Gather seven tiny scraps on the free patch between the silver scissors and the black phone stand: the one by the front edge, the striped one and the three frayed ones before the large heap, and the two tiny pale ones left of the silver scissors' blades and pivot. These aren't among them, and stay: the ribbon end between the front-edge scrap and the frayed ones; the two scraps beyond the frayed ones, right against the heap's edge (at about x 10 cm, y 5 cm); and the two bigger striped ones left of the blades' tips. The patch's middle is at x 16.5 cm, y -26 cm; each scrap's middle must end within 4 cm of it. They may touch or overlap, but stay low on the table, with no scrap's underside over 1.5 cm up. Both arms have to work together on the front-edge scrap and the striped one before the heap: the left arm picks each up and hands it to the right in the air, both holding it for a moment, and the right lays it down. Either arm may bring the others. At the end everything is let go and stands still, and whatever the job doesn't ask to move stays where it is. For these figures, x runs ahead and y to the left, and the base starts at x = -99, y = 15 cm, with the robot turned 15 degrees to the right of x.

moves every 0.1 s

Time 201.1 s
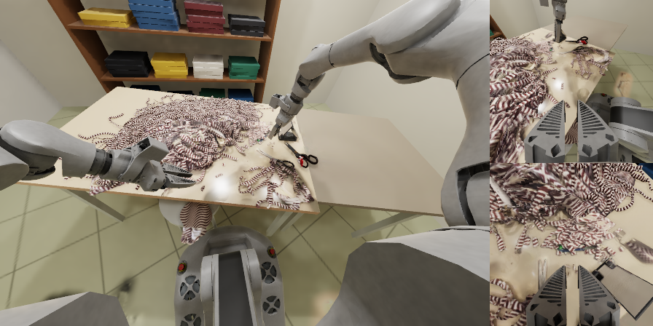C551 R552637411484598512564501577029e584519328 L465621326555577534553499415029e381551224 E490551

R502500501
hold
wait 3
L500502500502508503500
L501504501504515505500
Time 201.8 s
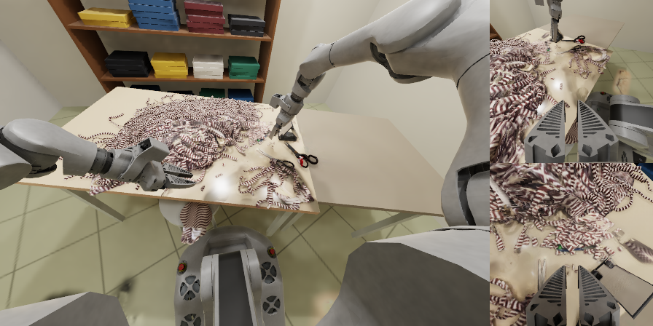C551 R552637411485598512564500577029e584518328 L465622326555577531547501412029e381549225 E490551

L500505503505518506500
L499504504505519507500
L499502505505519507500e498493522
L497500508506518507500e499502520
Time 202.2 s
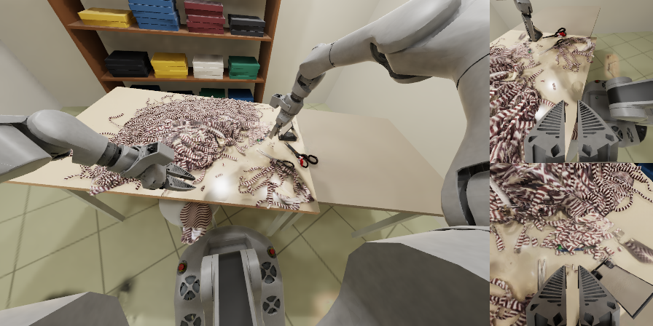C551 R552637411485598512564500577029e584518328 L466626324555581519522508403029e379542234 E490551

L501496511507518505500
L500498510507518506500
L498497511507518506500
L498496511507518506500e501508521
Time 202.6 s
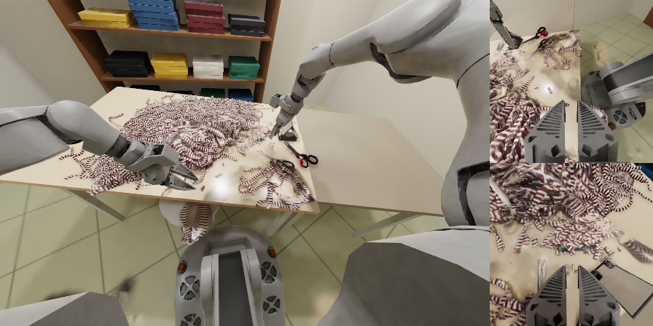C551 R552637411485598512564500577029e584518328 L466628325552585511495515401029e379543242 E490551

L500497511507518506500
L502498509506519505500
L503498509506519505500
L502499509506519505500e502498525
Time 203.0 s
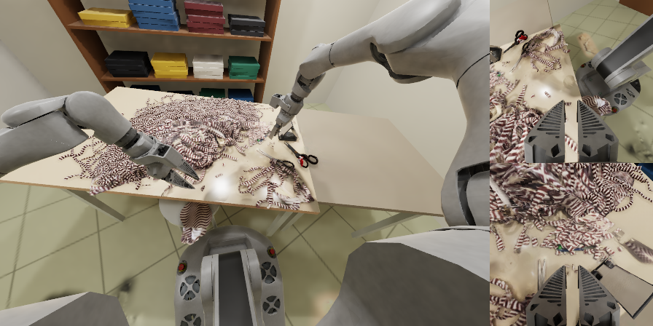C551 R552637411485598512564500577029e584518328 L466630326547588502467520408029e380547251 E490551

L503499508506519505500e501488526
L497496513508518506500
L497497512508518507500
L500499509506518506500e503480528
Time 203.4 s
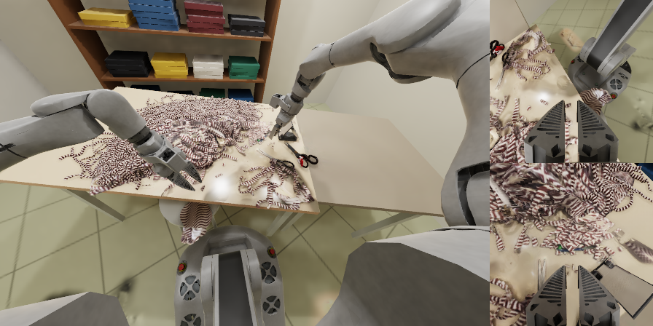C551 R552637411485598512564500577029e584518328 L467632326540592496443521421029e381543261 E490551

L499496512507518506500
L498494516508518506500
L501498510506519506500
L500497512507519506500
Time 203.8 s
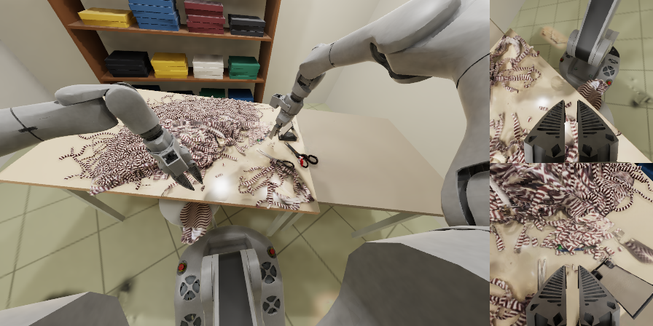C551 R552637411485598512564500577029e584518328 L467634327531595493423520440029e384536271 E490551

L500497512507519506500
L501499509506519506500
L501499509506519506500
L501499509506519506500
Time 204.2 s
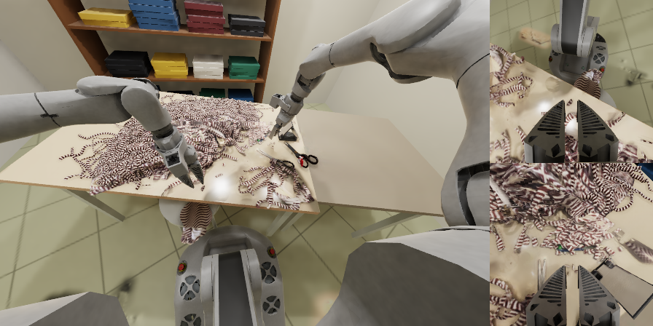C551 R552637411485598512564500577029e584518328 L467635329520598493408516464029e388532280 E490551

L501500507506519506500
L502501507506519506500
L502502505505519506500
L501502505505520506500
